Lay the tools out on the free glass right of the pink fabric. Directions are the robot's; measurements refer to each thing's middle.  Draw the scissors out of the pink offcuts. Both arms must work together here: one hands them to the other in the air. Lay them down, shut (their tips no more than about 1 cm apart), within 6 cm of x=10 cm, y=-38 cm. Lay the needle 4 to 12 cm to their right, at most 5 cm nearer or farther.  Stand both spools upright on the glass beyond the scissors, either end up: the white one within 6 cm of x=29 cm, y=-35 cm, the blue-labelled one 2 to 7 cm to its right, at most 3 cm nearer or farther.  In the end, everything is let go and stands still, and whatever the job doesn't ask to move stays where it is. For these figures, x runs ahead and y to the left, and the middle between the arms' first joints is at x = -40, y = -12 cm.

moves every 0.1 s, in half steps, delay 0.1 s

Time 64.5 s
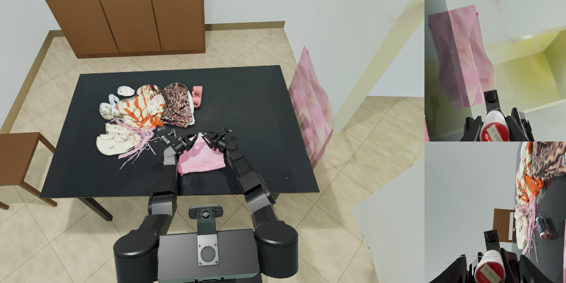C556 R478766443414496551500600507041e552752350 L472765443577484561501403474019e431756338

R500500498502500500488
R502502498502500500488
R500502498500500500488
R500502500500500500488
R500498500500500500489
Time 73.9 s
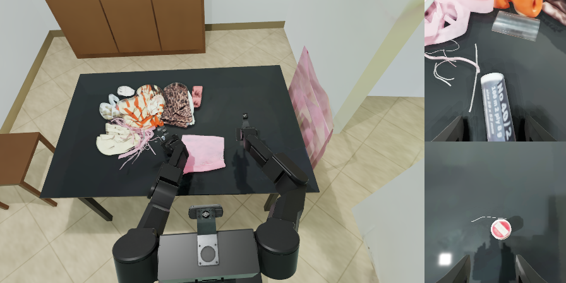C556 R534776450496582557600500507036e578724360 L425795449454565561580499561048e432742352

L504500502
L504498502
hold
hold
hold
hold
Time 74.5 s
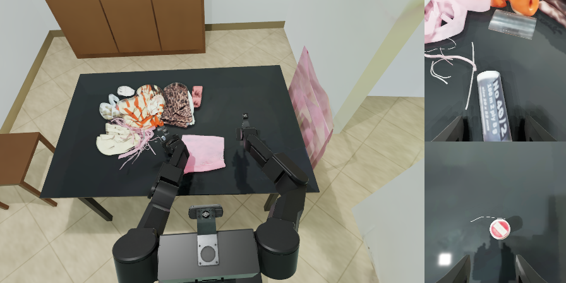C556 R534776450496582557600500507036e578724360 L426795449454565561580499560048e432742352

hold
L498498500500500500494
L498498500500500500494
L498498502500500502488
L498500502500500500488
L498502498498500500488
L498502498500500500488
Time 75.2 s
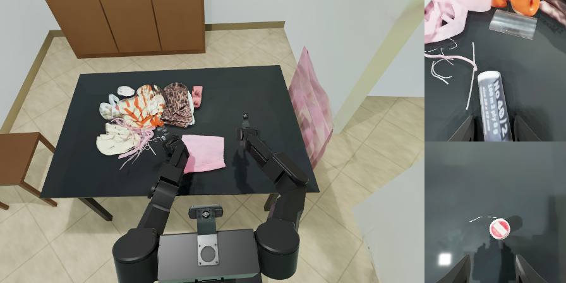C556 R534776450496582557600500507036e578724360 L426795449454565561580499561030e432742352

L500502500500500500488
L498498500500500500488
L498500498500500500489
L498502500500500500490
L500498502500500500494
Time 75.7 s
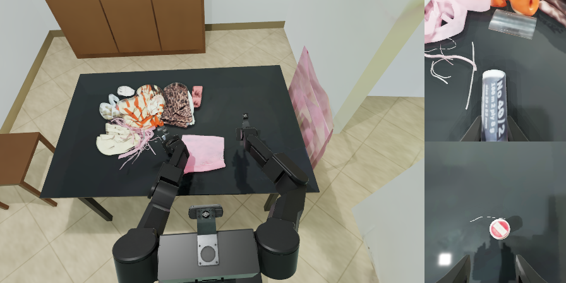C556 R534776450496582557600500507036e578724360 L426795449454565561580499560018e432742352

L498498500500500502494
R493488495495500511500 L502476498500504500494
R487476489490500521500 L506450497500506500504
R485466488489500527500 L512438503510516501500
R483464490491498525500 L520448502512524501500
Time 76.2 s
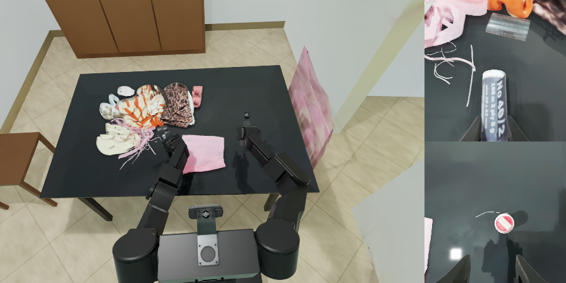C556 R533774448490584553599509505036e579724359 L427790449457566561582500558018e429743351

R477464491491498525500 L529466493510532501500
R475468489491500527500 L537476490510538499500
R471472491491500527500 L537474488512540499500
R471480489491500525500 L535476486510538499500
R465490490489500525500 L537476486510538497500
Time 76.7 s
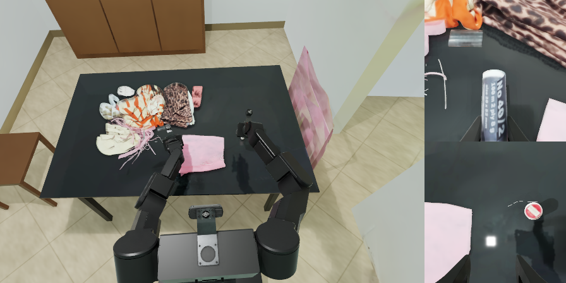C556 R528767445470584545595532503036e582725358 L435783448478562575595497531018e418749343

R456494487489498527500 L539478486510538497500
R454494489489498527500 L537480486508538499500
R451496490487498528500 L534482484508538499500
R442496488487498528500 L534482484508538497500
R443496490487498528500e468530502 L534484482508536497500
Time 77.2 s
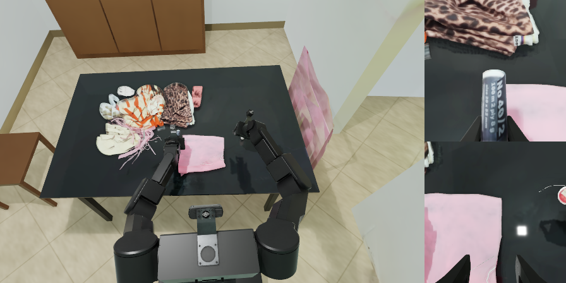C556 R521764442452579538586552500036e581727357 L445779446507557582600494496018e408750338

R451500490487500528505e470532499 L532486482508536499500
R451502490485500530505 L536486482506538499500
R451502490485500528500 L532484484506536499500
R451500491487500528500 L531478490508536499500
R447498490487500528500 L529476493508536499500
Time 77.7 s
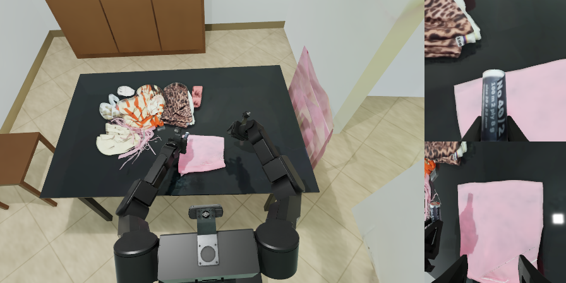C556 R512761440435569531572570494041e577733356 L456777441536553577592492462018e401747336

R450502488485500528500 L524470499510534499500
R448500488485498528500 L518476500508534499500
R451500490485498528500 L516486498504532502500
R451500490485500528500 L516486500504532502500
R451500490485500528500 L518482500506534499500
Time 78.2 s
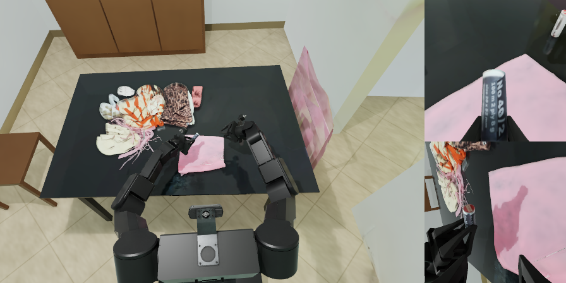C556 R502759437420555524554583487041e572737355 L467771437563546562572494431018e398741340

R463504492490500517500 L501490508504516502500e504480518
R465506494490498515505 L501492510502512502500e508484517
R465500494490498517505 L516492500504520498500
R463502492488500519500 L521486506504520498500
R469506491491500513500e472520497 L513484511504510502500
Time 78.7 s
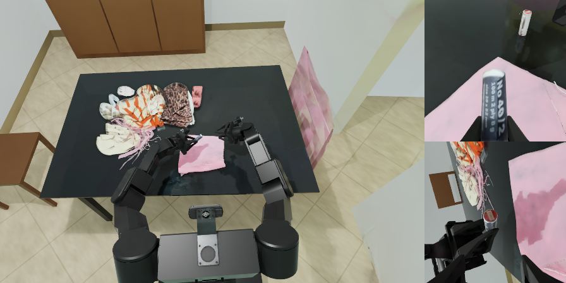C556 R496757436413544521541589481045e569740354 L471769435576543549556496417018e399736345

R479510496494500505500 L509490507502508502500
R484506500 L514496498502512500500
R486504500 L517492504502512502500
R486504500 L517486506504514500500
R486504500 L517486504504514500500
